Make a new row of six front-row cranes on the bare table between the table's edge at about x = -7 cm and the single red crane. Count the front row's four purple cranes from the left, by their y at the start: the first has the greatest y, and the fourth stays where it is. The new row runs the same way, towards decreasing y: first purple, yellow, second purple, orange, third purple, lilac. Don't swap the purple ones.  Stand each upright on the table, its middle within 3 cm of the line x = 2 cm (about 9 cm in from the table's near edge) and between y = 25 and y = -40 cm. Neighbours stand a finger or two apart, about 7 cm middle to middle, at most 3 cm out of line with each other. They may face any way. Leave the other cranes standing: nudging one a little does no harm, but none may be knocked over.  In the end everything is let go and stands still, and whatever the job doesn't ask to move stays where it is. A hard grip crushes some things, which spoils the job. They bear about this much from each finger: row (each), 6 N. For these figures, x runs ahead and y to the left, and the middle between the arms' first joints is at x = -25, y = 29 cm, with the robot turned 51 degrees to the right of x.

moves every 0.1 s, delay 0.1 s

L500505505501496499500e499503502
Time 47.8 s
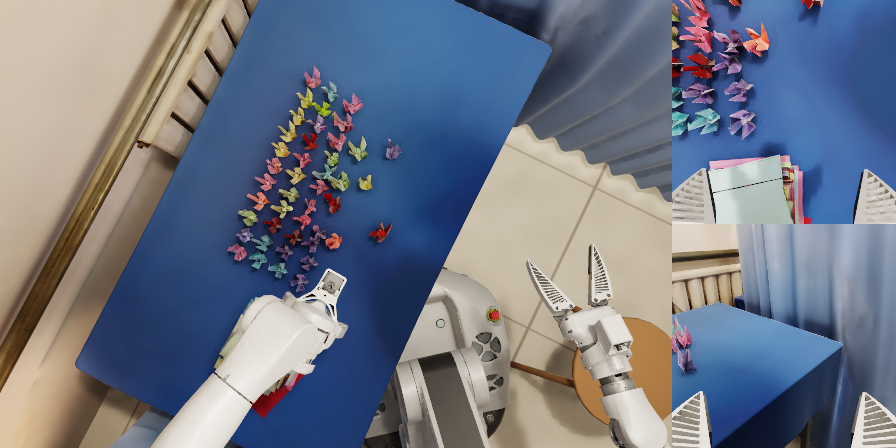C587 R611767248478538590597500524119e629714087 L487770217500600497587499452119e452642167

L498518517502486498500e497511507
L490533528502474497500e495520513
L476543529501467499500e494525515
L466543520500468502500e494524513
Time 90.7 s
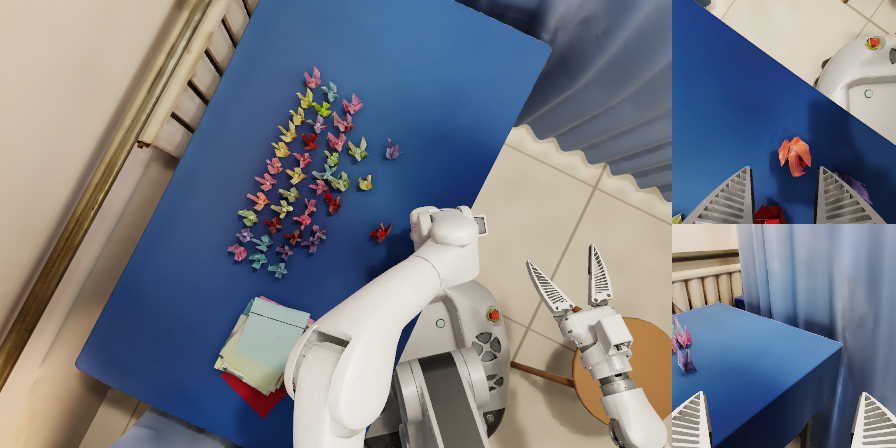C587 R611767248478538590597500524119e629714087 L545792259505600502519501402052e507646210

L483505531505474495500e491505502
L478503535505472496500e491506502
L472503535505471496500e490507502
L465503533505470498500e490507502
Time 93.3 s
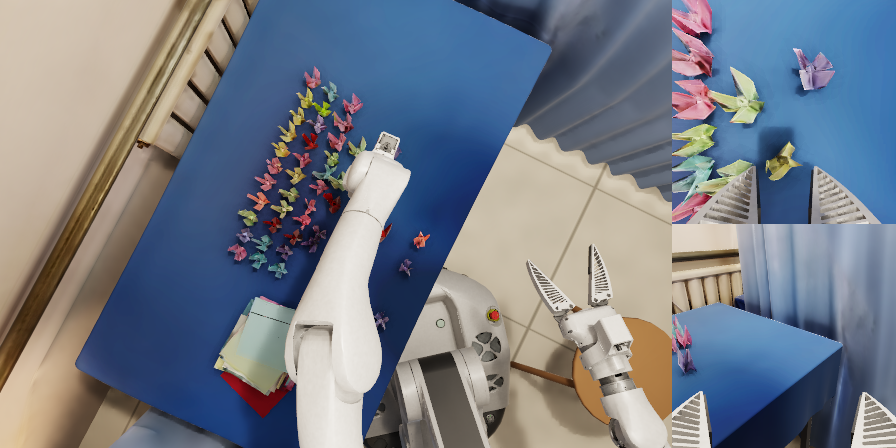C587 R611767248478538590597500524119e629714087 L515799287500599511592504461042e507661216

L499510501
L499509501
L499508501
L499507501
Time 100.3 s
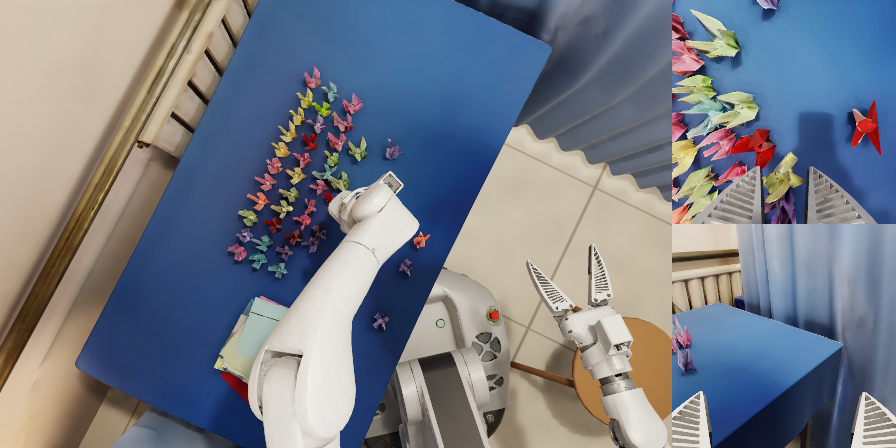C587 R611767248478538590597500524119e629714087 L503790266489599506566512426036e497645208

L517515460498526498500e479494491
L524513457498526496500e480494490
L530510455498525494500e480495490
L533507454498525493500e481496490
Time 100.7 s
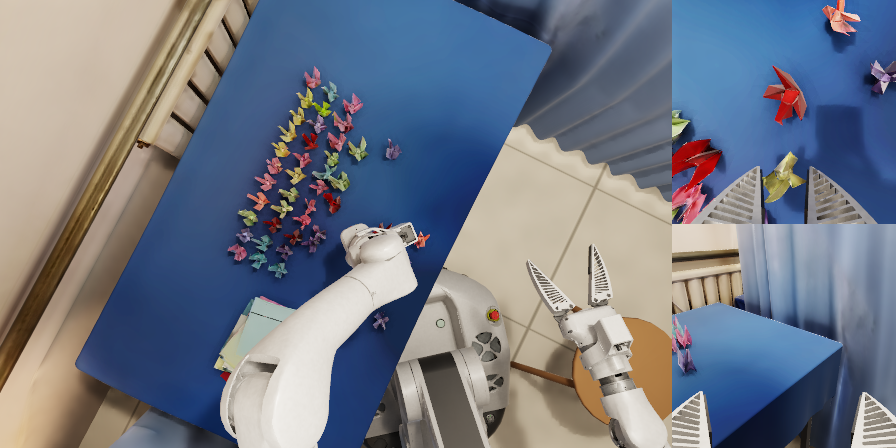C587 R611767248478538590597500524119e629714087 L511796249493600507536509407036e489643204

L534503454498523493500e483497490
L534501456498521493500e485497491
L532499461499519493500e487498492
L528497466500515494500e489498493
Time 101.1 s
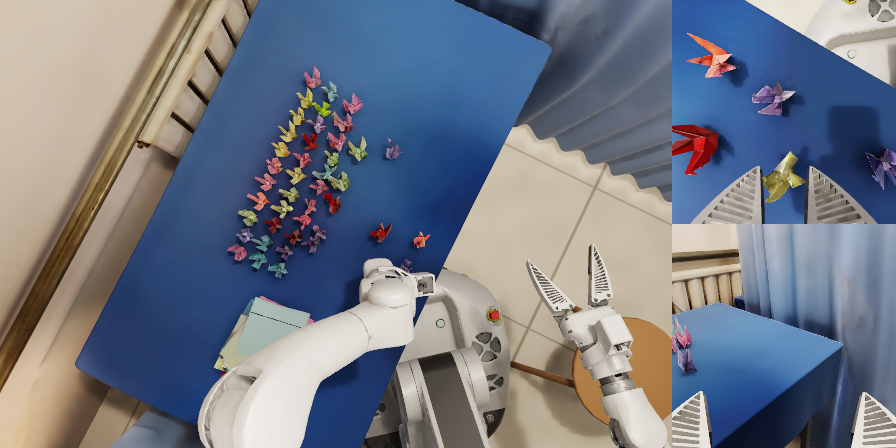C587 R611767248478538590597500524119e629714087 L523797232504600505505505400036e483641201

L522496474500511495500e492498494
L514497486500507496500e495499497
L506499494500503498500e498499498
L502500498
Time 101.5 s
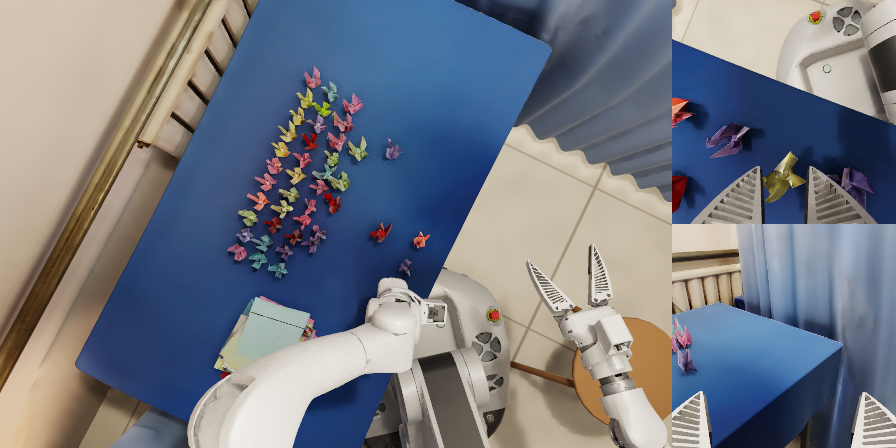C587 R611767248478538590597500524119e629714087 L531796223510599504492505400036e480641199

hold
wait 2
L501505500
L501510500
L500512500
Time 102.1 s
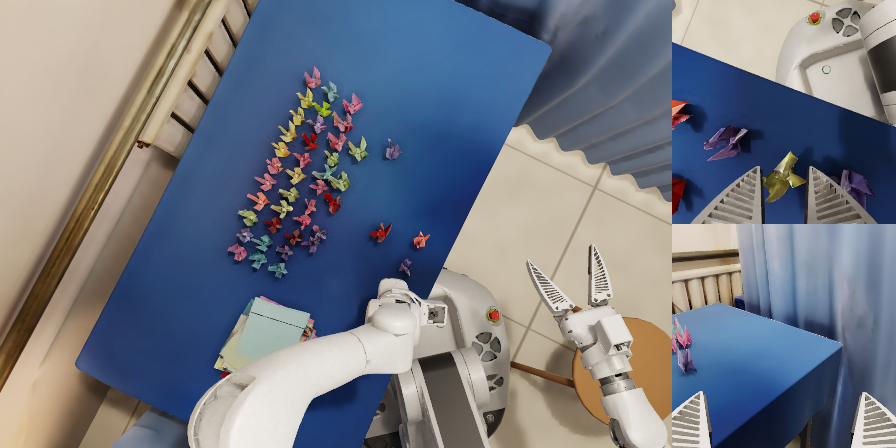C587 R611767248478538590597500524119e629714087 L531797223511599504492505400036e480641199

L500511499
L500510500
L501509500
L501507500
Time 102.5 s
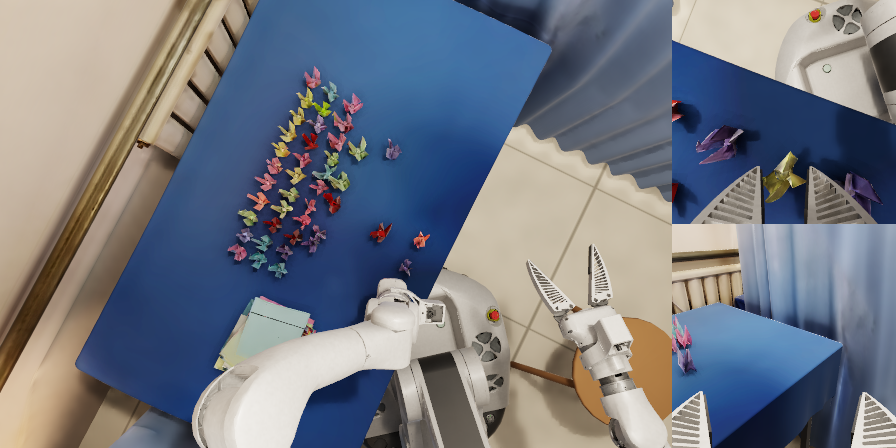C587 R611767248478538590597500524119e629714087 L531801223511599504492505400036e480644201

L500506500
L500507500
L500507500
L500506500
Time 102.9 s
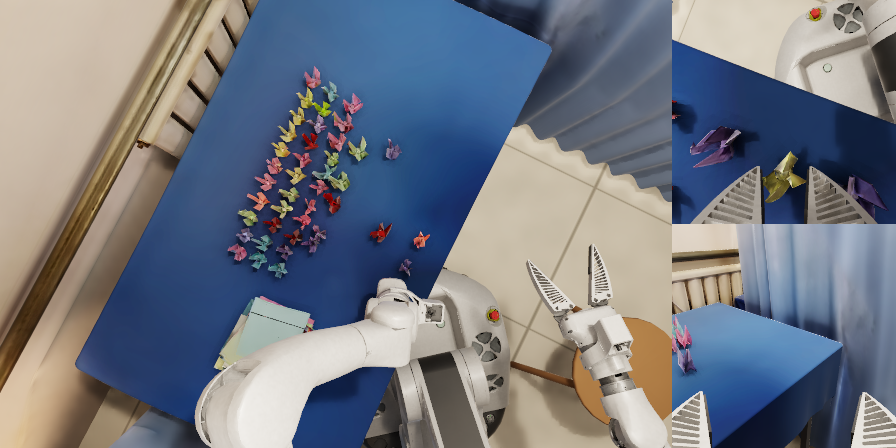C587 R611767248478538590597500524119e629714087 L531803223511599504492505400036e481646203

L500505501
L500505501
L500505500
L501504500
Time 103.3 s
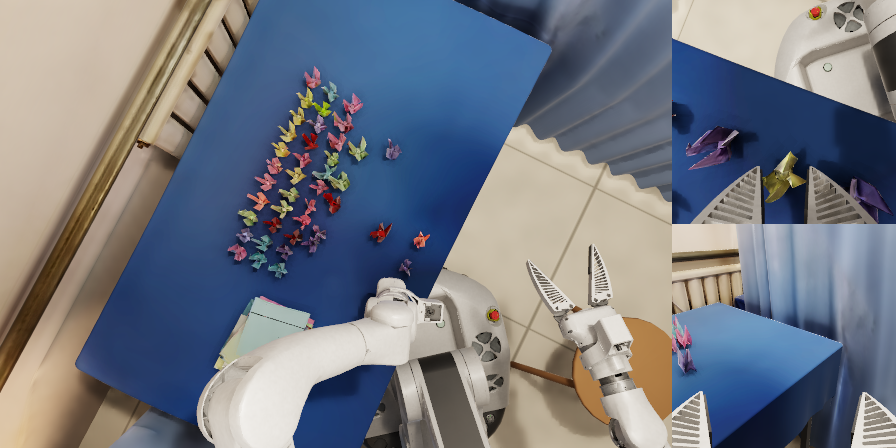C587 R611767248478538590597500524119e629714087 L531805223511599504492505400036e481648203

L501503501
L500503501
L500503501
L500504500
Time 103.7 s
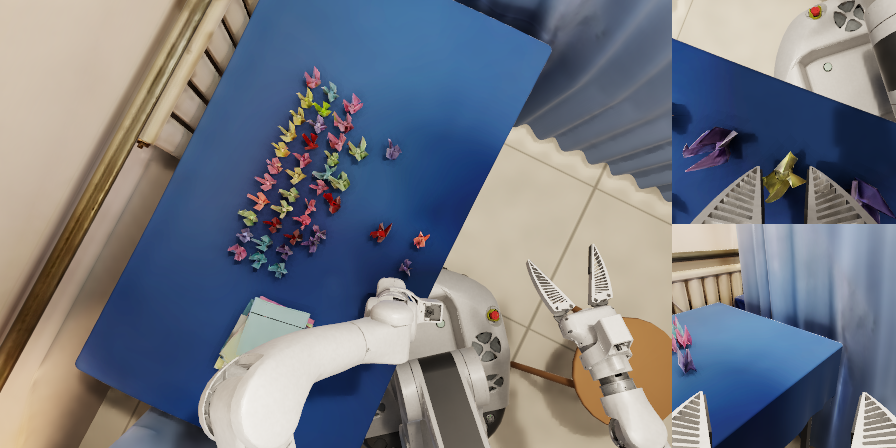C587 R611767248478538590597500524119e629714087 L531806223511599504492505400036e481648204

L501504500
L500503500
L500503501
L500503501
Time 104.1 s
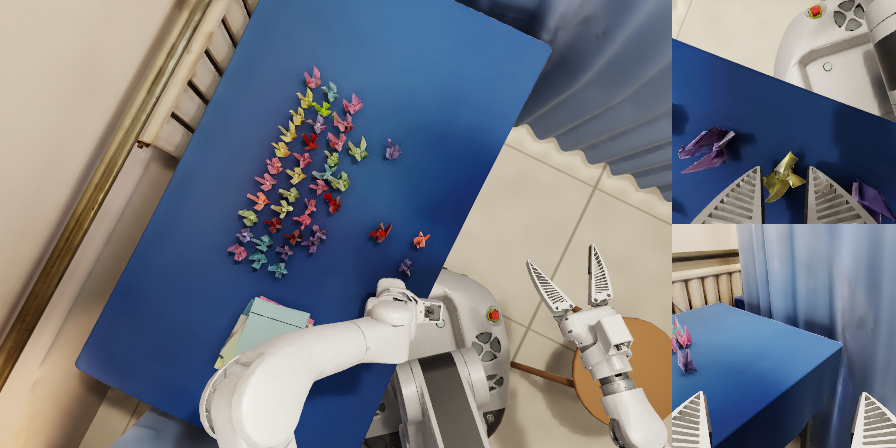C587 R611767248478538590597500524119e629714087 L531807223511599504492505400036e481649205

L500504501
L500504501
L501503500
hold
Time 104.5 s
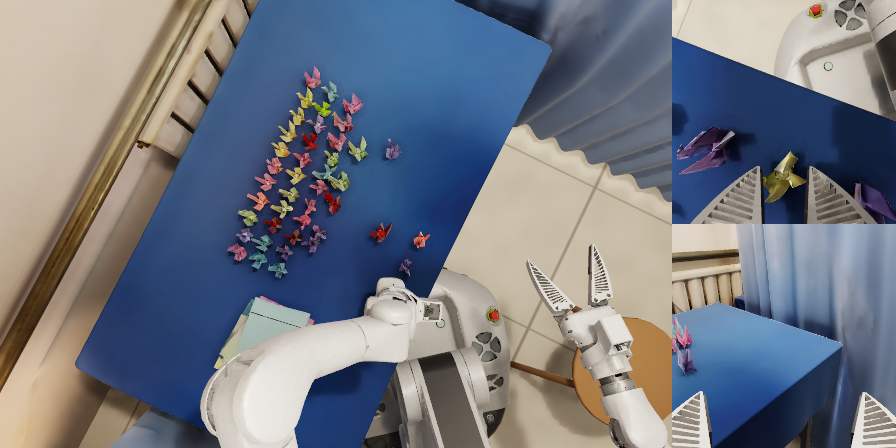C587 R611767248478538590597500524119e629714087 L531808223511599504492505400036e481650205

hold
hold
hold
L499495501500500500518
L499490501500500500518
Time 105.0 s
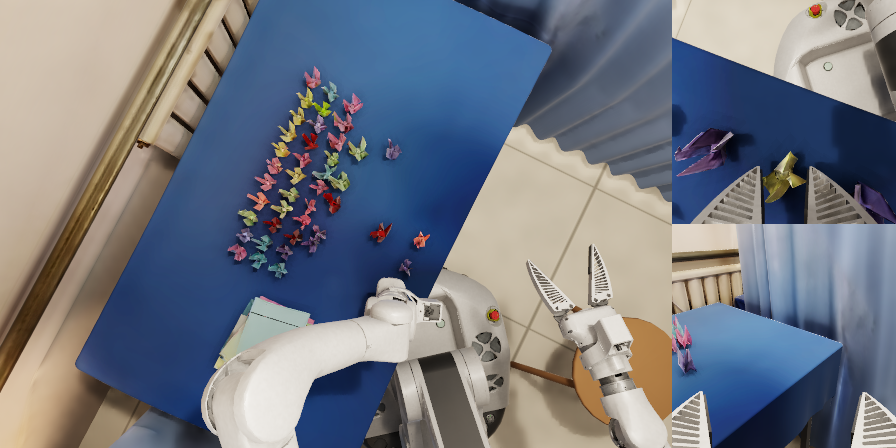C587 R611767248478538590597500524119e629714087 L531808223511599504492505400039e481650205

L498480500500500500510
L497472499
L496462499
L494455499
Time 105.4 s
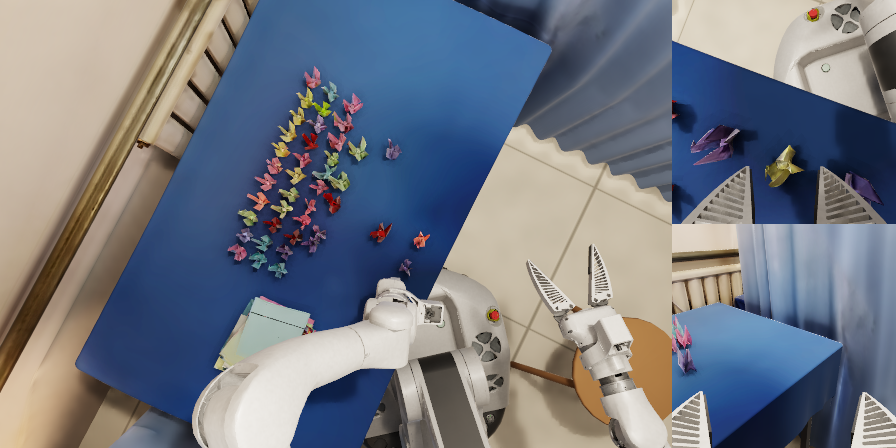C587 R611767248478538590597500524119e629714087 L530800222511599503491504400053e480644201

L496471501
L498489503
L499498499
L499499498
